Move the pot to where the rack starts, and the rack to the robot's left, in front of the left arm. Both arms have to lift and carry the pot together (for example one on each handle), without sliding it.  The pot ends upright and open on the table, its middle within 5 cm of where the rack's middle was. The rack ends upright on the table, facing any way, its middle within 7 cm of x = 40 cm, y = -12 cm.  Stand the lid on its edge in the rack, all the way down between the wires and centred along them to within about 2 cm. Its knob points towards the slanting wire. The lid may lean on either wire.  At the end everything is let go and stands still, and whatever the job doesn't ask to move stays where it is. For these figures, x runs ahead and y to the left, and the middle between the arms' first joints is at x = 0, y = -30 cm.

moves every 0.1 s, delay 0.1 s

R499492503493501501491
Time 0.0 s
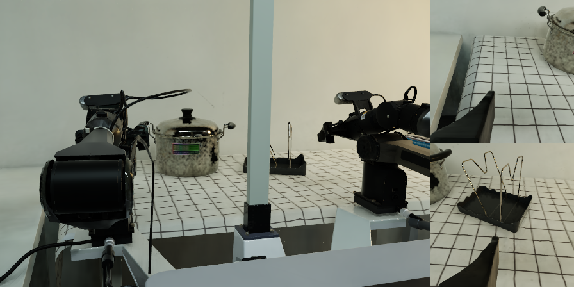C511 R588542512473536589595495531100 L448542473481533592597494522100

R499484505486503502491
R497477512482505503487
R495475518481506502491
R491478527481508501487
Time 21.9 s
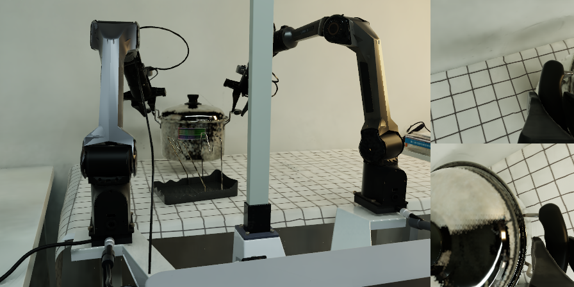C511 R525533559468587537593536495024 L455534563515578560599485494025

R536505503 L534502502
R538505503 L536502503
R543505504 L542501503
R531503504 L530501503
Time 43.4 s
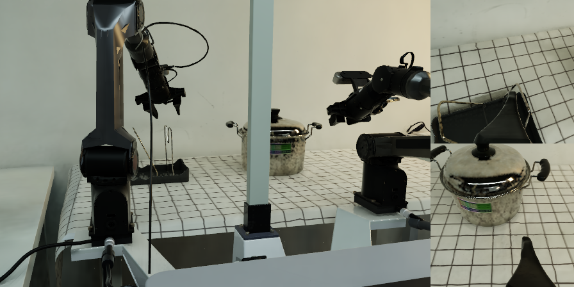C511 R589533513479551584597499524043 L471533547517571569598482494061

L532493521509506504500
L539492522511508504500
L531493518509506502500
L532493516509506502500
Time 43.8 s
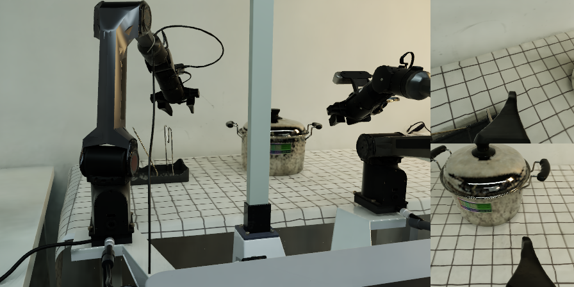C511 R589533513479551584597499524043 L482531553520565573598487485061

L536493516509506501500
L542492516510508502500
L534493513509506501500
L534493510509506501500
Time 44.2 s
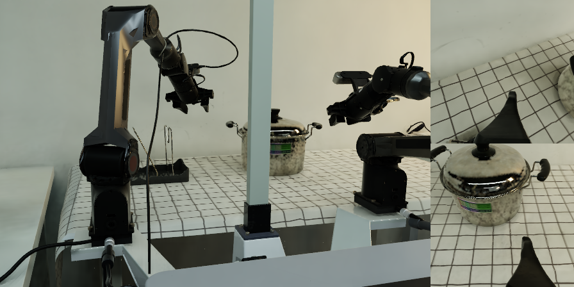C511 R589533513479551584597499524043 L493530557525559577597490477061

L538493509509507500500
L544493509510508500500
L536494507509507500500
L536494505509507500500
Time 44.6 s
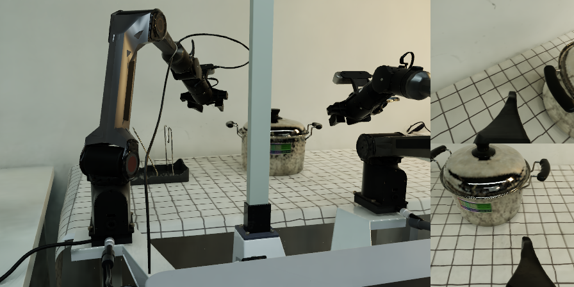C511 R589533513479551584597499524043 L505530559530553579595493469061

L539493504509508499500
L545492503510509499500
L537493502509507499500
L537493500509507499500
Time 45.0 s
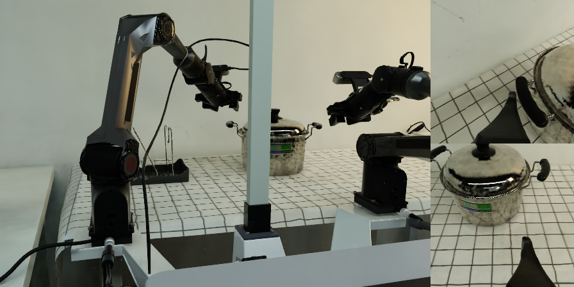C511 R589533513479551584597499524043 L517529559537547580592494461061

L539493498509508499500
L544492497510509499500
L537493497508508499500
L532493496507506498500
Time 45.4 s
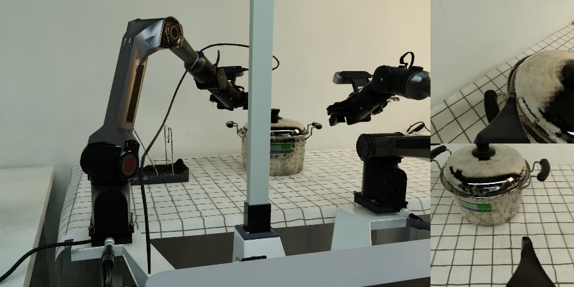C511 R589533513479551584597499524043 L529528558544540580588497453061

L528493496506505498500
L526494496506505498500
L522494497505505498500
L518495498505504498500
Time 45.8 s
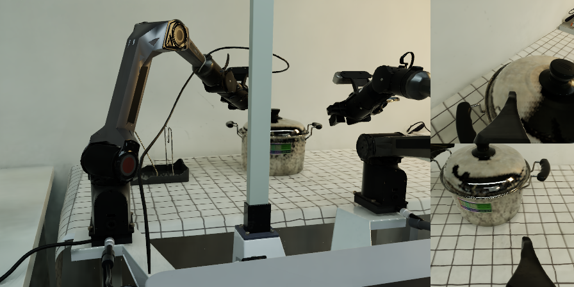C511 R589533513479551584597499524043 L537528556549536579585498448061

L516494498504503498500
L515494498504503498500
L514495498503503499500
L513495499503502499500
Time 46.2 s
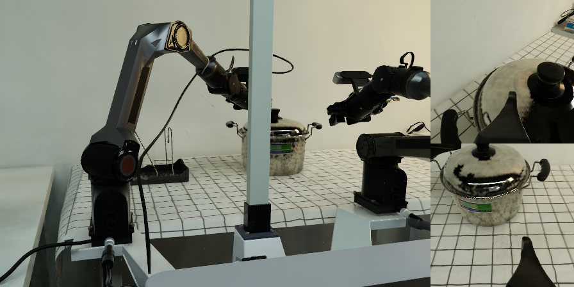C511 R589533513479551584597499524043 L541528555552534578583499445061

L513495499503502499500
L511496499503502499500
L508496500503502499500
L506496501503501499500
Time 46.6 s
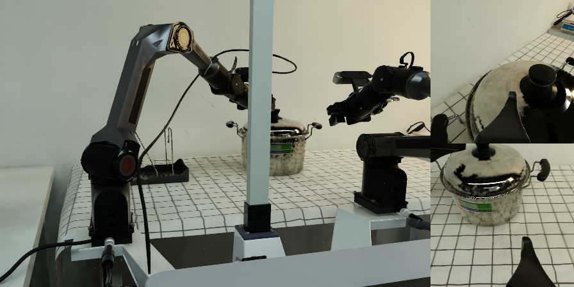C511 R589533513479551584597499524043 L544527554553533578583499444061

L505495501
L504496501
L504496501
L504497501
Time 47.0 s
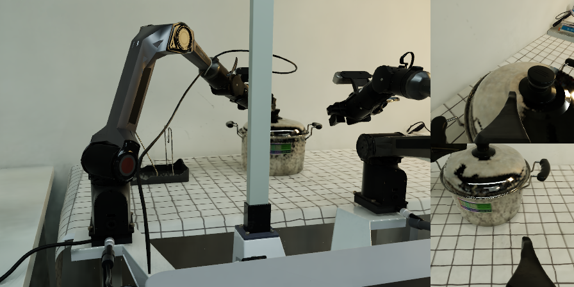C511 R589533513479551584597499524043 L544527554554532578582499443061

L502498500
hold
hold
hold
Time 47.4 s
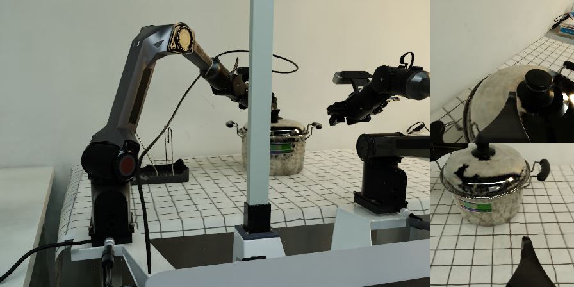C511 R589533513479551584597499524043 L545526555554530578582500443061

hold
L509507509
L517513519
L521516523
L519517522499501501500
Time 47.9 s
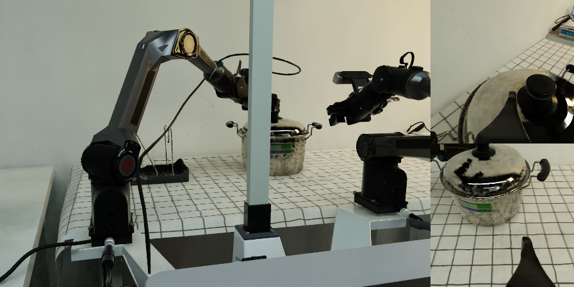C511 R589533513479551584597499524043 L548528559555529579582500443061

L516514520498501501495
L514512519498501500495
L508508512
L502505505
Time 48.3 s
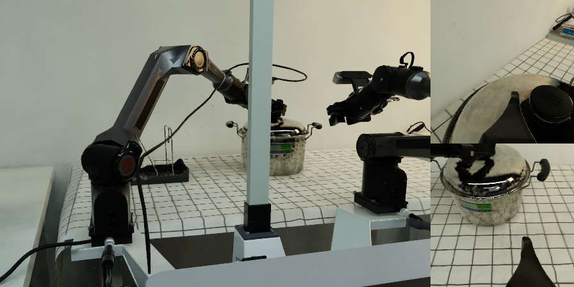C511 R589533513479551584597499524043 L554532565556529578581500442057

L498503502498499501460
L498502501499499501460
L498502501499500501460
L498502501499500501465
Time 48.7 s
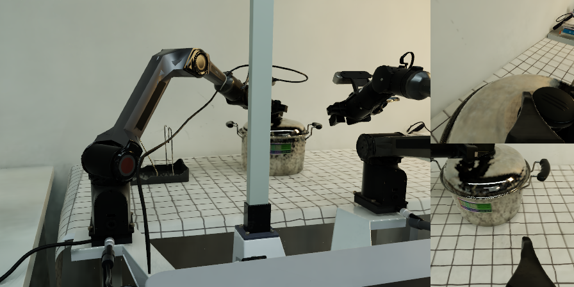C511 R589533513479551584597499524043 L555533566555529578582499442035

L498502501499500501465
L498501501499500501465
L498498500
L499494500
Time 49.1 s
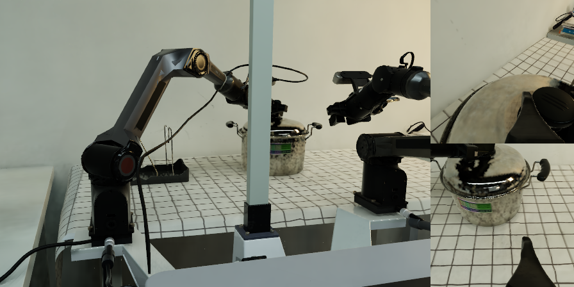C511 R589533513479551584597499524043 L555533566556530578581499442035

L499484500
L499475501
L499460500
L499446499
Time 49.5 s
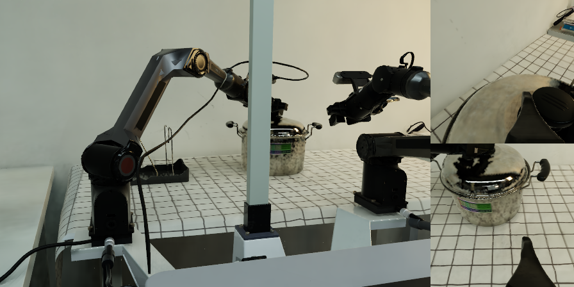C511 R589533513479551584597499524043 L555532566555534577581500442035

L499449500503500497490
L500457500505500496490
L500469500505500496490
L499477500505500497490
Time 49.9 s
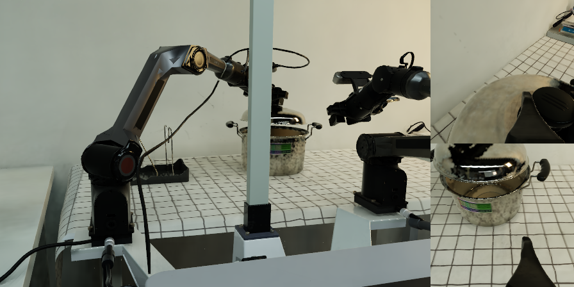C511 R589533513479551584597499524043 L555524566554536576581500442035

L499479500504500497490
L500478501505500496490
L500480501504500496490
L500484501504500497490
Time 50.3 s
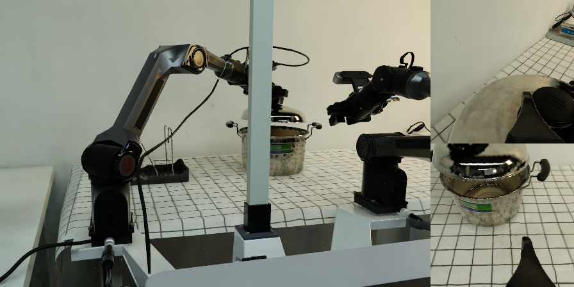C511 R589533513479551584597499524043 L555522566555534576581500442035

L500489501503500498490
L500494501
hold
hold
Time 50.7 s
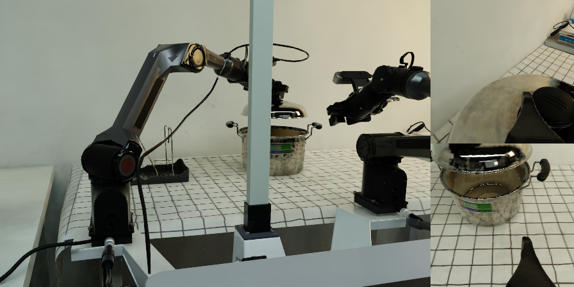C511 R589533513479551584597499524043 L555519566556531577581500442036

hold
hold
L486496502495496496490
L472492505489492493490
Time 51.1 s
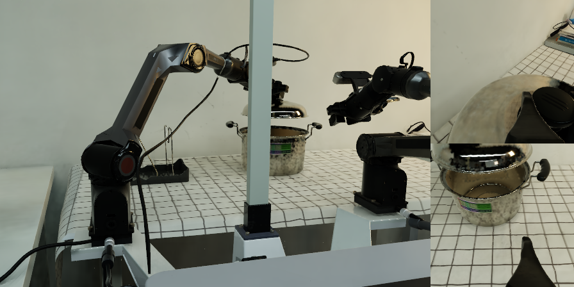C511 R589533513479551584597499524043 L555518566556531577581499442036

L473493504490492493490
L467495505488490493490
L463498504486489492490
L472503502487492494490
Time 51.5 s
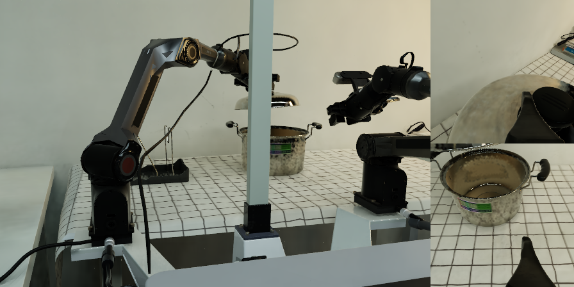C511 R589533513479551584597499524043 L546513568551532580586486451036

L469503501486491493490
L464501500485489491490
L473503498487491492490
L469502498487489491490
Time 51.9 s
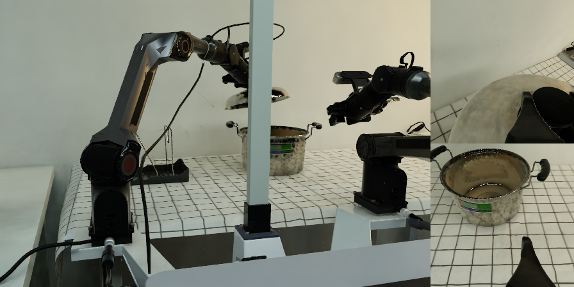C511 R589533513479551584597499524043 L536510569546538581589473462036

L464501497486488490490
L472505497488491493490
L468504496488489493490
L464504495486488491490
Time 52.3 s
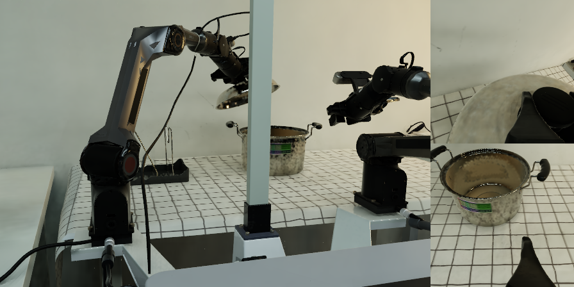C511 R589533513479551584597499524043 L527507569541541582589460476036

L459505492484485488490
L455504491484484488490
L455505489484483487490
L456506488485482487490
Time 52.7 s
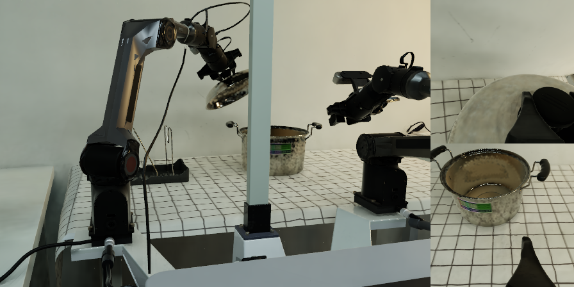C511 R589533513479551584597499524043 L514504567534547582585447496036

L457508486485482487490
L458509485485482487490
L458510484486482488490
L458511483486482488490
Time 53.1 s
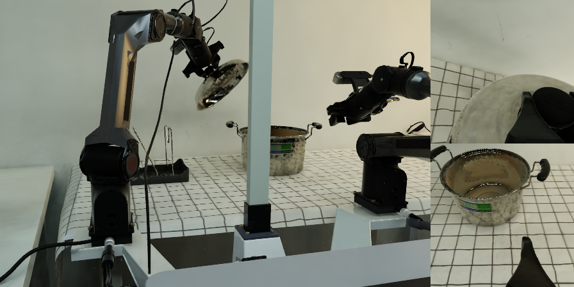C511 R589533513479551584597499524043 L501502563526553581574435519036

L459512481486481488490
L460513480487481488490
L460514479487480488490
L461515478487480488490
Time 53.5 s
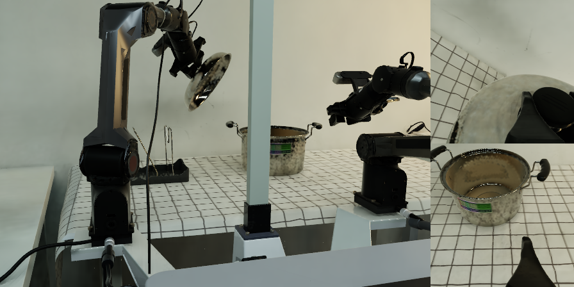C511 R589533513479551584597499524043 L488501558517558579557428540036

L462515477488480488490
L462515476488480488490
L463516475488480488490
L464516474489479488490
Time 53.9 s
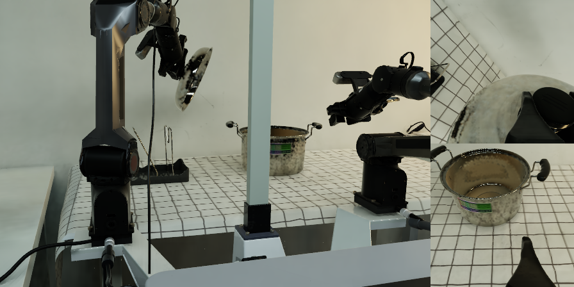C511 R589533513479551584597499524043 L476502551509563577536426557036

L476515480491485492490
L478515481492486493490
L479515482492487494490
L478516481491487494490
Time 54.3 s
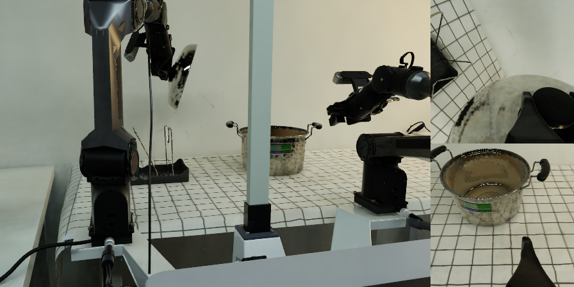C511 R589533513479551584597499524043 L468502546504567574517426565036

L484515486492491496490
L486514487493492497490
L488514488494492497490
L488514487494492496490
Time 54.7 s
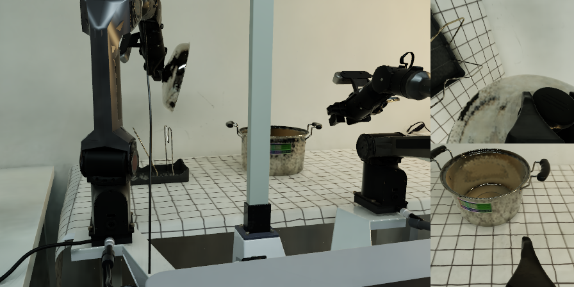C511 R589533513479551584597499524043 L464503542500569572507428569036

L488514488494492497490
L489514489493493498490
L490515489493494498490
L489515489493494498490
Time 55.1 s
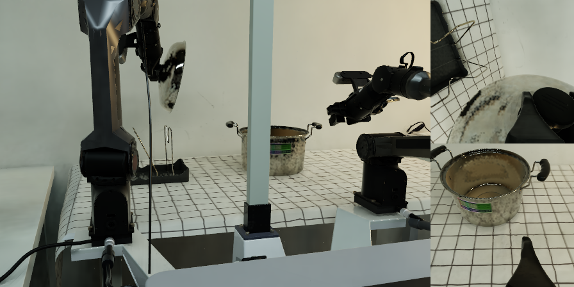C511 R589533513479551584597499524043 L461503540498570571499429570036

L490514490494494498490
L493513492495496499490
L496513494495497500490
L496513495495498500490
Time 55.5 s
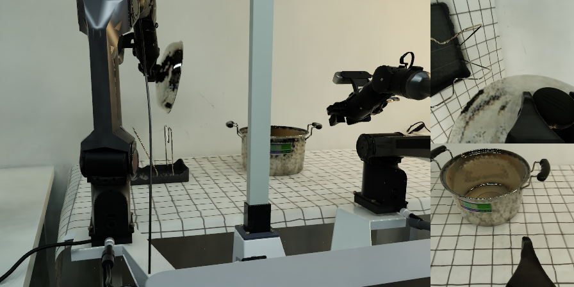C511 R589533513479551584597499524043 L460503538497571570495430571036

L497512495495498500490
L497512496495499501490
L497511496496499501490
L498508498497499501490
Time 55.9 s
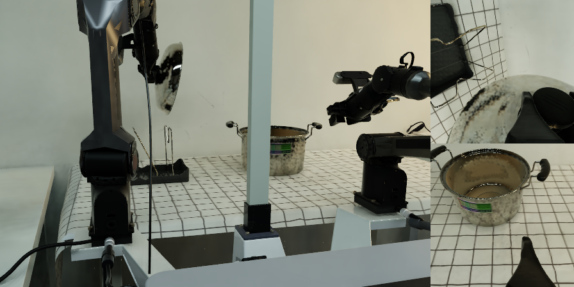C511 R589533513479551584597499524043 L459505537496572569494431572036

L499505499
L499503500
L500502501
L501502501
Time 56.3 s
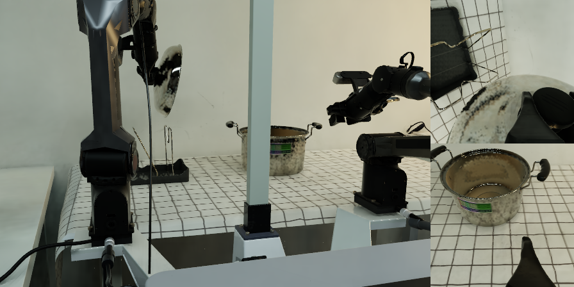C511 R589533513479551584597499524043 L458506537495574568494432573036

hold
hold
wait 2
L499515500495500498490
L498530500491499497490
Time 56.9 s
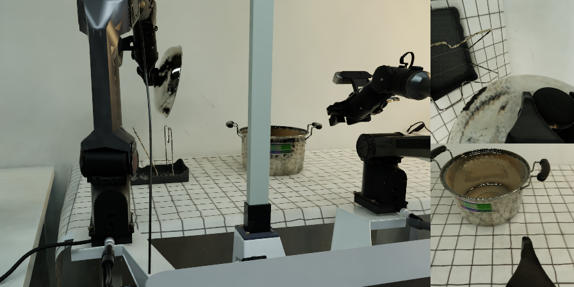C511 R589533513479551584597499524043 L458507537495574567494433574036

L498535499489499497490
L500539498488500496490
L500541498488500496490
L500535498490499497490
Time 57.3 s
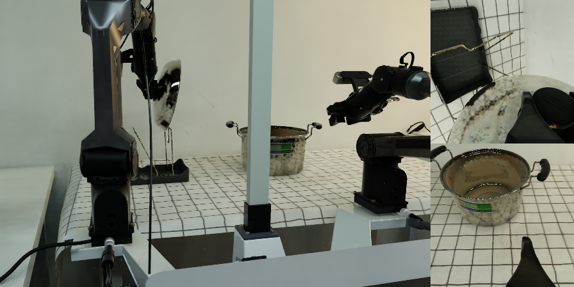C511 R589533513479551584597499524043 L458518537496581558491442581036

L501537498489499497490
L501539498489498496490
L501535498490498496490
L501536497490498496490
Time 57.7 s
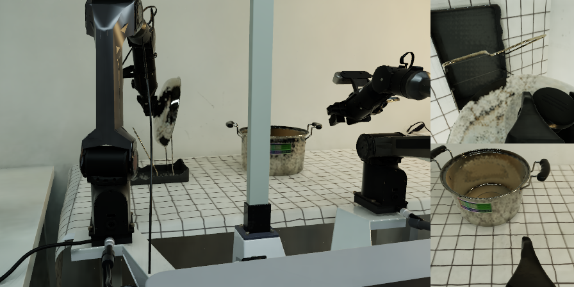C511 R589533513479551584597499524043 L458531537498588548488452587036

L501533497491498497490
L501529498492498497490
L501525498493498497490
L501520499494498497490
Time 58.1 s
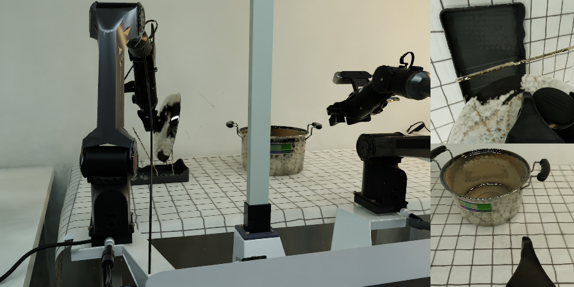C511 R589533513479551584597499524043 L458542536499592538486462591036

L501517499495498497490
L501514499495498497490
L501510499496498497490
L501508499497498497490
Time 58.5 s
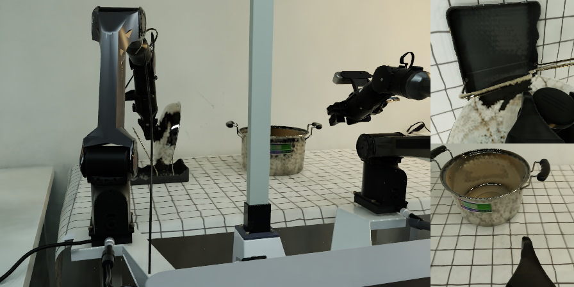C511 R589533513479551584597499524043 L458548536500594533485467593036

L501506499497499498490
L501506499497499498490
L502506499497499498490
L501504499498499498490
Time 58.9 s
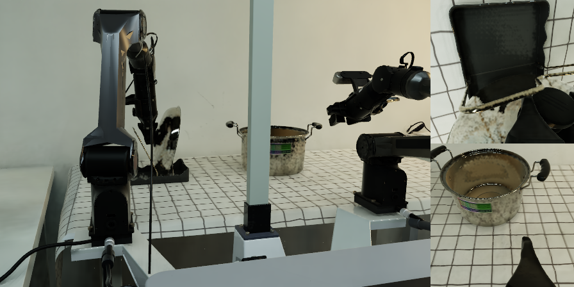C511 R589533513479551584597499524043 L458551536501595530484470594036

hold
hold
hold
L501500499499499499519
L501500499499500499519
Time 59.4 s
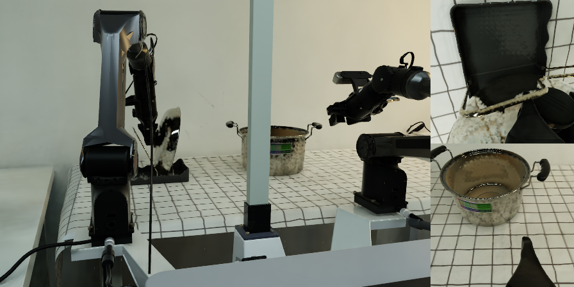C511 R589533513479551584597499524043 L458551536501596530483471594037

L501500499499500499516
L501502498
L501502497
L501502498
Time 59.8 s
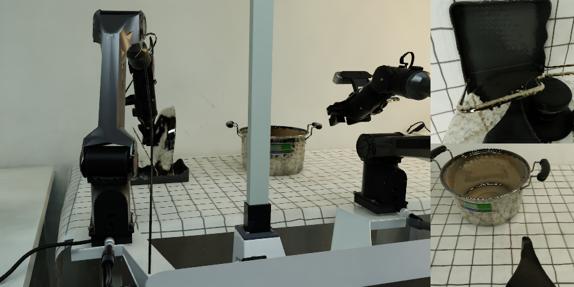C511 R589533513479551584597499524043 L458551536502595530482471594054

L501502499
L500490496503501501500
L500478493508502502500
L499466489512502503500
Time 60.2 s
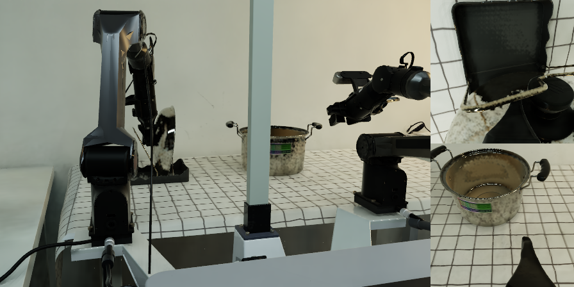C511 R589533513479551584597499524043 L458550535502595530482471594054

L497458489515503504500
L494451488517504506514
L491446487519505507514
L489443486520505507519
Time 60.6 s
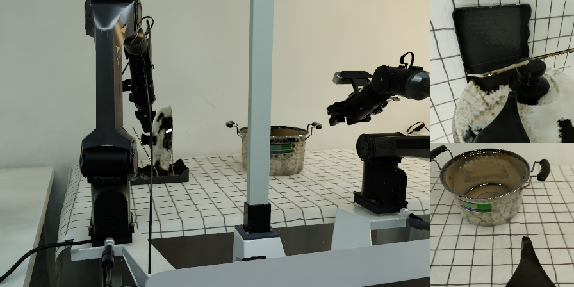C511 R589533513479551584597499524043 L457536531500590544484457589064

L488441485520505507513
L491460490514504506506
L494480496508502504500
L497494499503501502500
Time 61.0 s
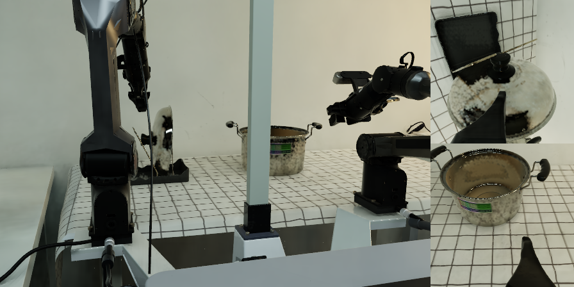C511 R589533513479551584597499524043 L455520527498580560490440580080

L497498500
L497498500
L497498500
L498498500
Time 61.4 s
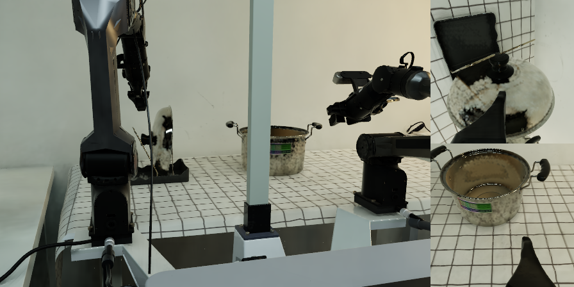C511 R589533513479551584597499524043 L455520527498580560491440579080

L498498500
L499498501
L499499500
hold
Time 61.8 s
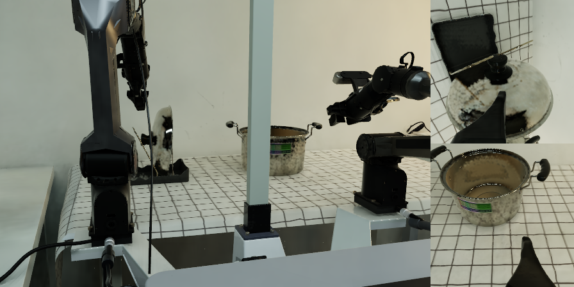C511 R589533513479551584597499524043 L454519527498579561491439579080

hold
hold
hold
hold
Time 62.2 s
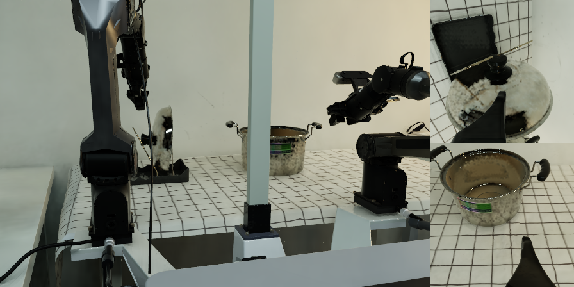C511 R589533513479551584597499524043 L454519527498579561492439579080

hold
hold
hold
hold
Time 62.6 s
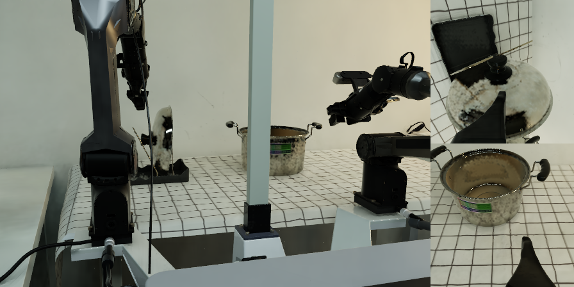C511 R589533513479551584597499524043 L454519527498579561492439579080

hold
hold
hold
hold
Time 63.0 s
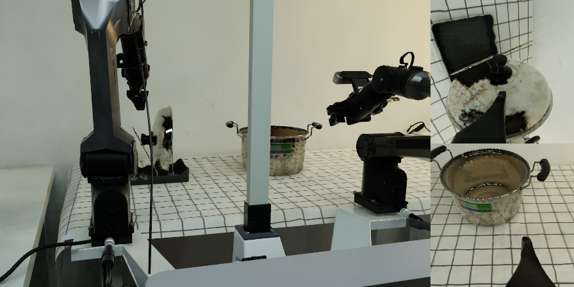C511 R589533513479551584597499524043 L454519527498579561492439579080

done
